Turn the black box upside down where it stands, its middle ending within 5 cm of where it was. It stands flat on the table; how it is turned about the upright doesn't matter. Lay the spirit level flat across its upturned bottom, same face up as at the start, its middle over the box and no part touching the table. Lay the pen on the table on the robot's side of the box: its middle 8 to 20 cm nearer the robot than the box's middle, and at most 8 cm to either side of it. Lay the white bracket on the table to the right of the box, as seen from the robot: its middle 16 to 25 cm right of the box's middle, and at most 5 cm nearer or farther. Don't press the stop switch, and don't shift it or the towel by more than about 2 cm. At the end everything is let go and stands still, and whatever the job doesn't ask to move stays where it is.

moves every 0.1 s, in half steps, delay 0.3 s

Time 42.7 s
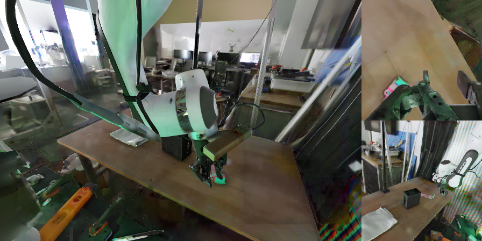C526 R530597332527595484415515450044e454448300

R375484409512634509500e426458465
R375484417510630508500e425462467
R377484426506626510500e425464469
R381484435504620509500e427468469
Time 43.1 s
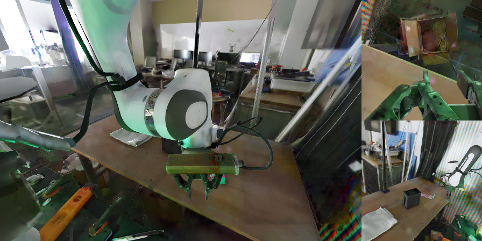C526 R514598318508598483402511517044e447443295

R389484445502610511500e430472472
R397484455500600510500e434476475
R409484465500588510500e439478478
R424486475498574508500e445482482
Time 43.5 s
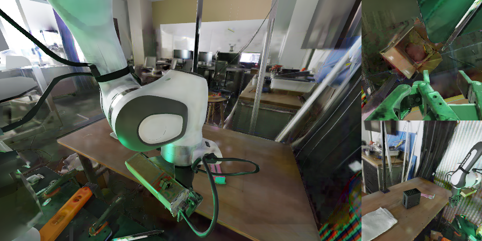C526 R497598308492599488432503573044e440439291

R438486482499558506500e452486485
R457486488497540505500e461488489
R475486494497524503500e469492491
R486486497498512502500
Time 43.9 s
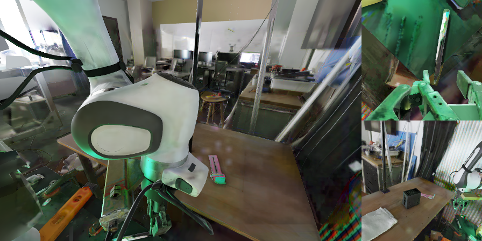C526 R484598302483598495469499595044e434437289

R492486500498508502500
R494488501498506502500
R494488501
R494490501
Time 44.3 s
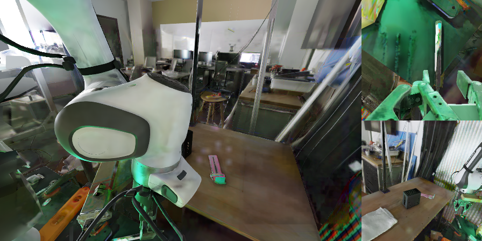C526 R481598301482598497480499598044e432436288

R496492499
R498496500
hold
hold
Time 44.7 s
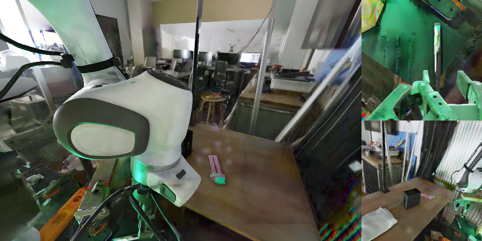C526 R480597301481598497483500599044e430436288

hold
hold
hold
hold
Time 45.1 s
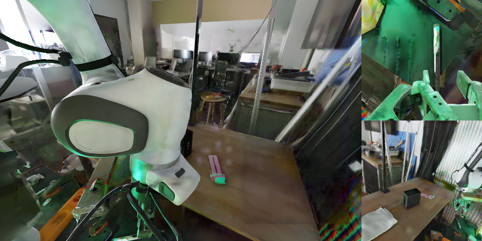C526 R480596301481598497483500599044e429435288

hold
R495524497500496500500
R488548497500494500500
R486566499500492500500
R486578499500492500500
R490576500500494500500
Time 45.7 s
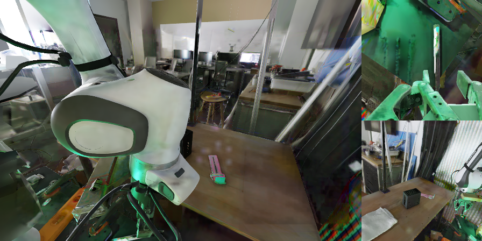C526 R479597301481598497483500598044e430436288

R496568499
R502556500
R508546502
R512532503
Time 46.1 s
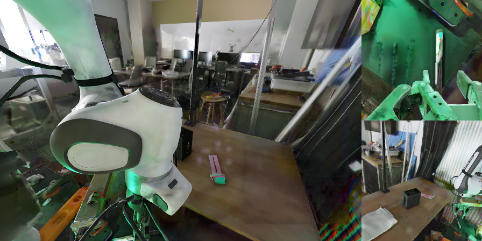C526 R476605301481598496480500598044e438438290

R516522503
R516516503500498498460
R516514503500498498460
R516512503500498498460
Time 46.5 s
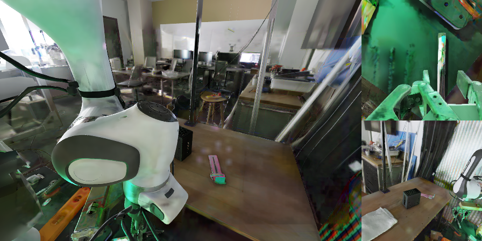C526 R475610301481598496480500598044e445441292

R514512503500498498470
R512512503500498498480
R508510502500498500490
R506510501500500500490
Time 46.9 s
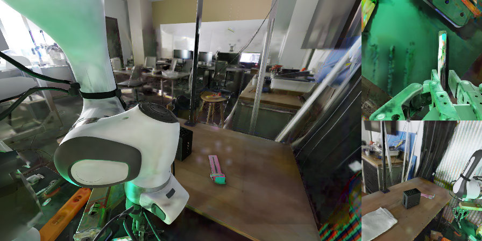C526 R476610301481598496479500598016e445441292

R506510501500500500490
R507490504
R507468504
R510448508
R508430512
R510416519
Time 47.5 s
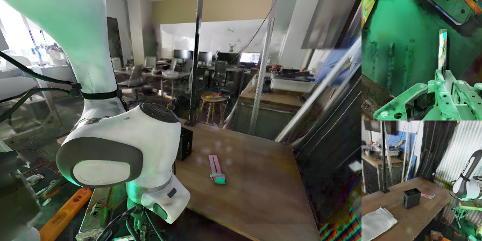C526 R476610301481598496479500598010e445441292

R509410525
R502428521
R495450515
R490470510
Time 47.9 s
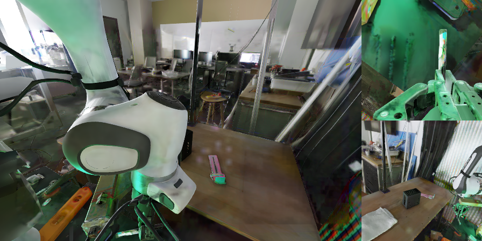C526 R479604302481598495478501598010e440439291

R485482505
R483488504
R483488504
R487488503
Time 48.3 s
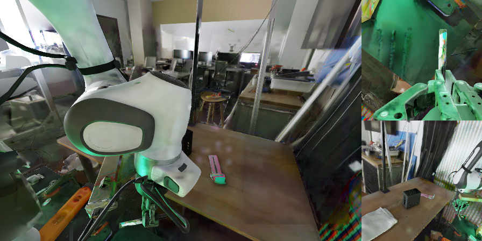C526 R481598304482598495478501597010e432436289

R489488502
R494492499
R497494497
hold
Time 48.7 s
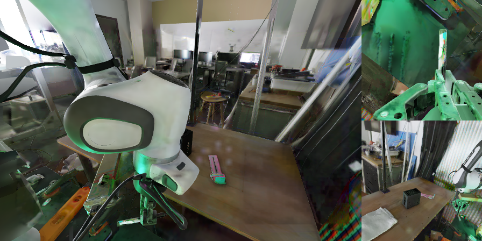C526 R480597305481598495478501598010e431436289

hold
hold
R502504500
R502504500
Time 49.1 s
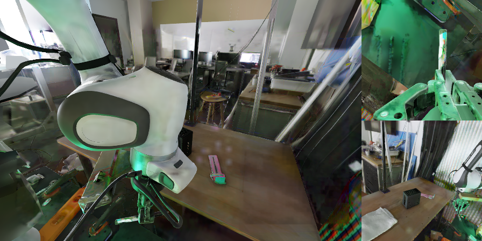C526 R479596305481598496479501598010e429435288

R502504500
R502504500
R502504500
R502504500
R502504500
R504496528
R504488556
R505484581
R507480596
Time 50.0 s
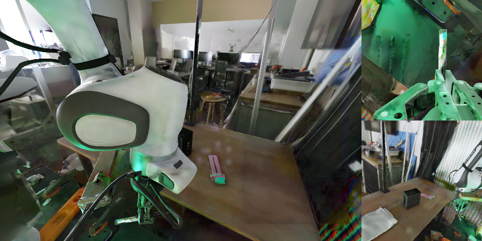C526 R479596305481598496479500598010e428435289

R506486602
R506492604
R506500602
R506506602
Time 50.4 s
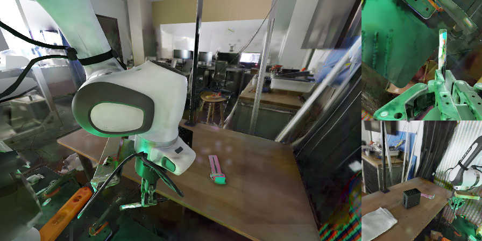C526 R479594315482598496477500597010e428435291

R506512602
R506514602
R506516602
R508518602499504504490
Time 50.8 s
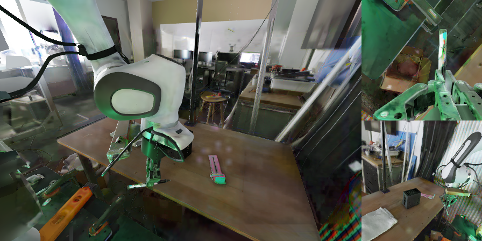C526 R479593329483598496477500597010e429436294

R506528600
R507538598497506503490
R505548595497506503490
R508556594
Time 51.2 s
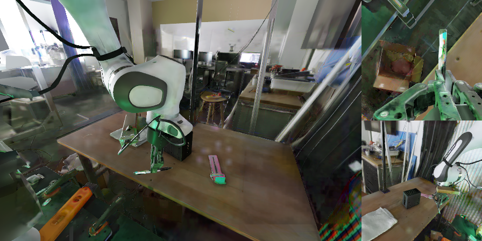C526 R480594343482598497476499597010e434438299

R511562590
R513566589
R516576575
R517584563
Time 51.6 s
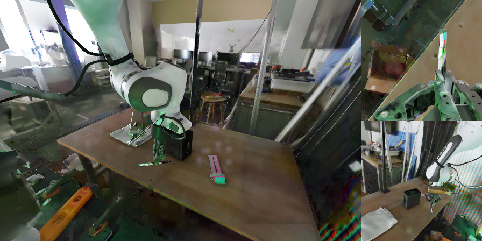C526 R479599356480598497478498597010e441443306

R516582540497502495490
R518576522497502495490
R519562508495502495490
R520550504495502493490
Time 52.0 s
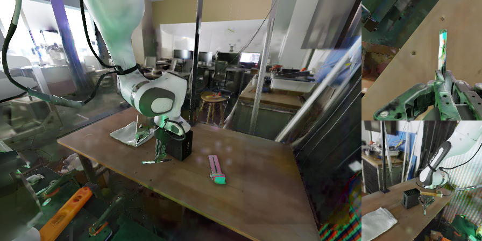C526 R478607366479598497478498598010e449449313

R520538504495500493490
R518532504497500493490
R516524503497500493530
R516518503497500493530
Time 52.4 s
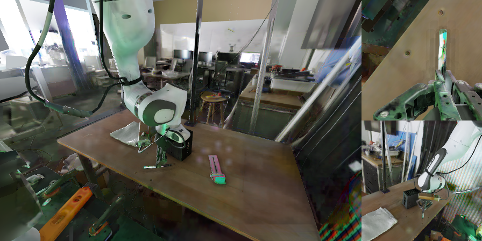C526 R479615368478598497478498598010e454455317

R514514501497500493529
R514512501497500493520
R514486501495500493510
R515462499495500493500
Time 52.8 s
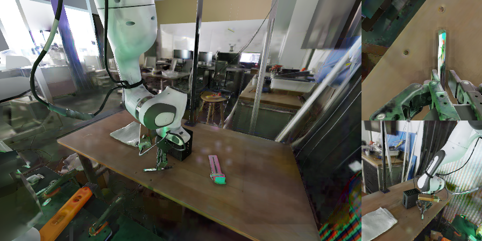C526 R479617368478598497478498598025e455457319

R509440496497500495524
R504420491497500495524
R496408481497502497521
R486402472497502497511
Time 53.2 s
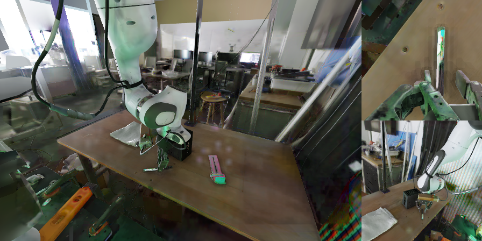C526 R480616369479598497478498598042e454456318

R481424473
R479448475
R480472479
R484486482
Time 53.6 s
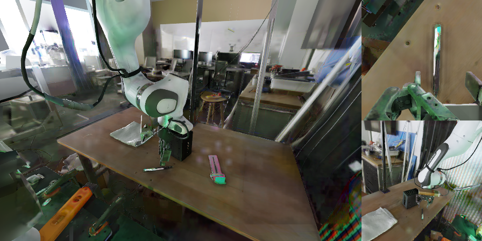C526 R482606369481598497477499597064e449451315

R485490486
R488490489
R490490492
R493490494
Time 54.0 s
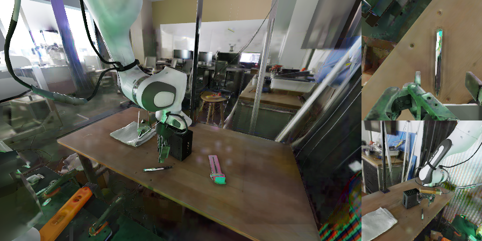C526 R481602367482598496477499597064e446447312

R497492497
R498494498
hold
hold
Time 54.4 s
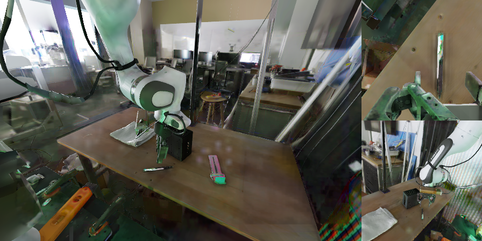C526 R480602366481598496479500598064e445447311

hold
R500504502
R502504502
R502504502
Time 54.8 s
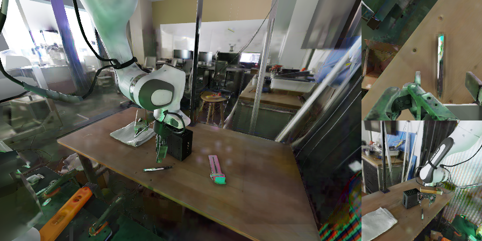C526 R479601366481598496479500598064e444446311

R502504502
R502504502
R502504502
R484502497498492502500e495500503
R439498478490470506500e472488504
R380490451483440511500e438474503
R325476412476408517500e401460492
R295458370471386520500e369446471
R294442331468374524500e357438442
R315434307470372526500e363440414
R353434305474382527500e384448394
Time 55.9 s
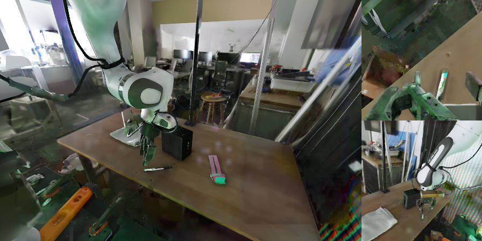C526 R461602359475595481452505588064e438444312

R397442328480402526500e413458393
R444456373487428520500e445472408
R484470427495456511500e470482434
R505482468501476506500
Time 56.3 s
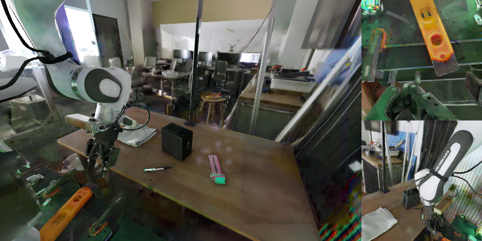C526 R430595333481585450410505543064e421438307

R512488490503486503500
R515492499504492501500
R514494501502492498500
R512494501502492498500
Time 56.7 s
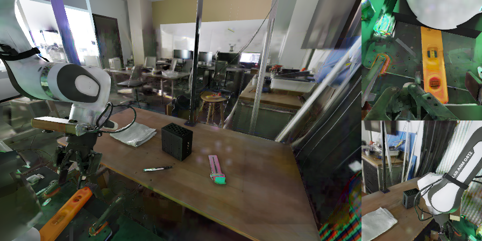C526 R424591320487581443403500523064e415435298

R510494500502494498500
R506494501
R502496498
hold
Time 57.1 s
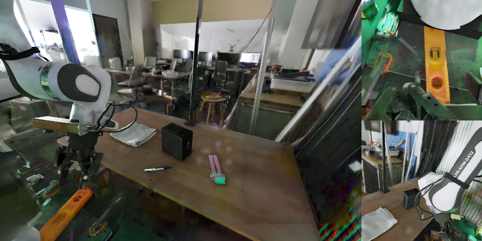C526 R425591320488581443402500520064e415435298

hold
hold
hold
hold
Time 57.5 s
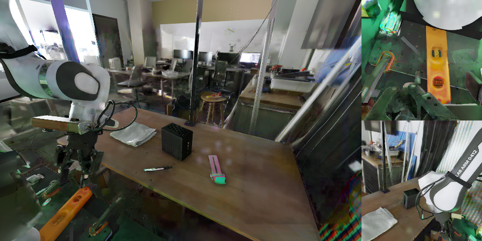C526 R425590320489582444402500519064e415434296

hold
R495520485493500503500
R490536469489498504500
R486556452489498504500
R486574442491500502500
R489578450
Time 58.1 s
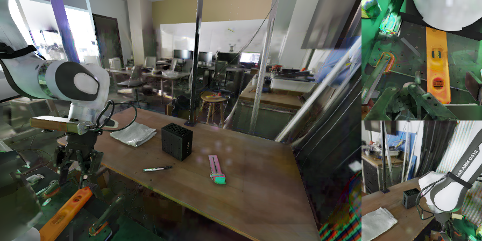C526 R425590319489581443402500519064e415434297

R491574459
R495564476
R498554489
R500540498
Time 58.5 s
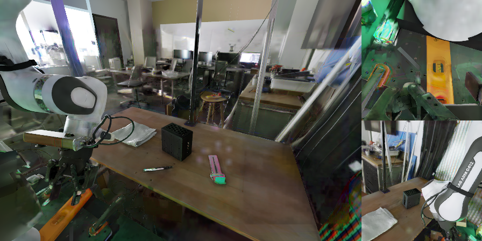C526 R423598311488579440402499518064e417436304

R502528502
R503520507501502496460
R502516509501502496460
R502516511501504496460
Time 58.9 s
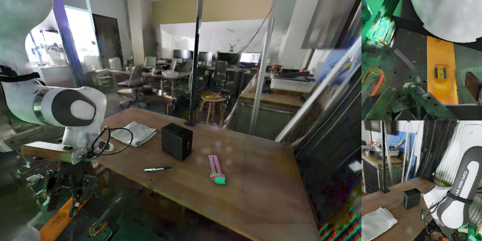C526 R422603308488578439402499517064e420439311

R502514509500504498460
R500514508500502498460
R500514508500502498460
R509510523500502498460
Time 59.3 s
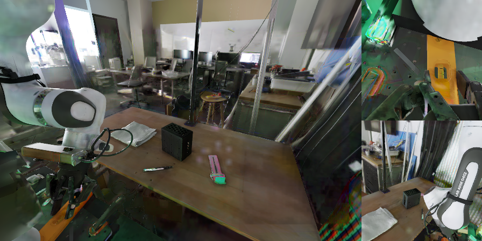C526 R423604308489579439402499517041e420439312

R518506539
R531504564
R541504581
R548504589
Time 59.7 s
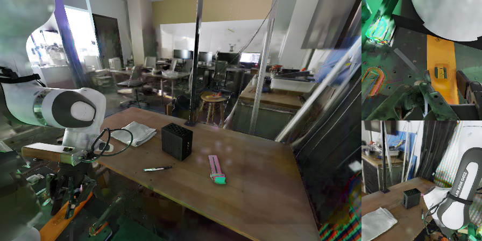C526 R423604309489579440402499517041e420439312

R551504585
R550498581493502503490
R548492578493500503490
R541470566493500505490
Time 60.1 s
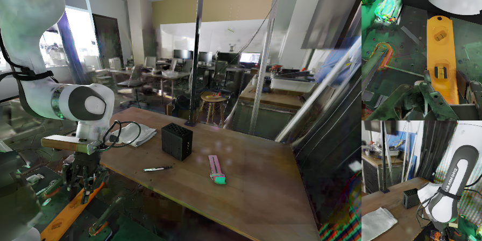C526 R428604320490581442402501518041e421441315

R534448557495498505490
R525428544495498505490
R520414537
R511428523
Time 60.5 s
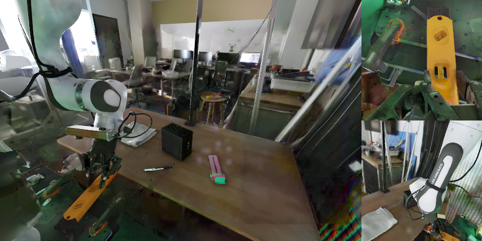C526 R434602332490580441402502519041e423442318

R504448511
R498468502
R497482495
R495486493
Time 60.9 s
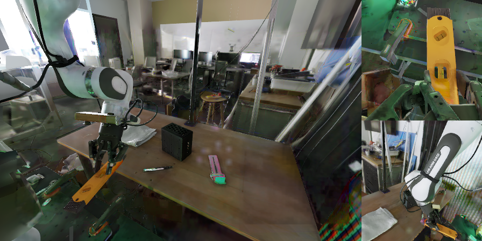C526 R438594337490579439402502519041e422441315

R495488495
R494490499
R493494503
R493496503
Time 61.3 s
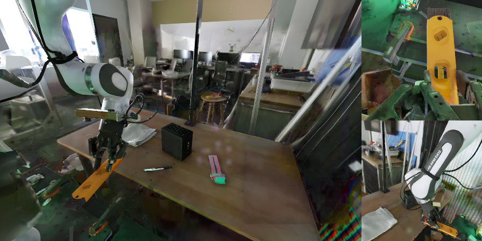C526 R438591337490578439402501518041e422440313

R491500502
R494502501
R494502499
R496502499
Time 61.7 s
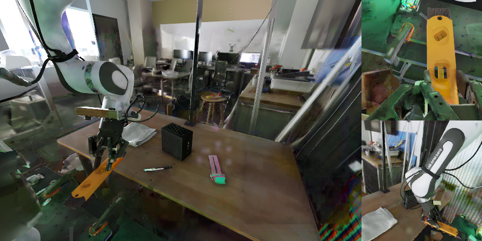C526 R438590337489579439402500518041e421440312

hold
hold
hold
hold
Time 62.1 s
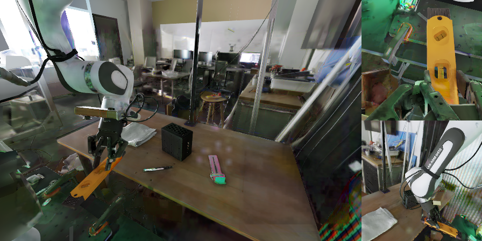C526 R438590337488579439402500518041e421440312

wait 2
R513492513500516500490
R527480526500532500490
R540470540500546498490
R553464549500552498490
R556462553498556498490
R554462553497556497490
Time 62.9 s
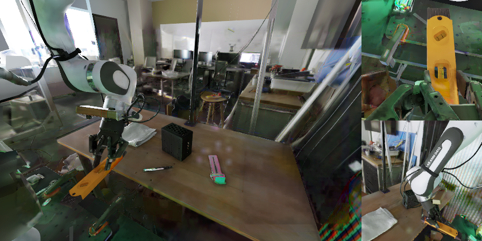C526 R438589338483579441404499526041e422440312

R552464553497556497490
R552468553495556497490
R552470553494556499490
R552474553494556499490
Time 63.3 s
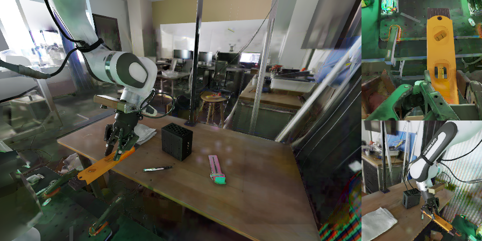C526 R445583345467580449414498552041e426440311

R554476551492556500490
R556478551492556500490
R558478552492554500490
R560480552492554500490
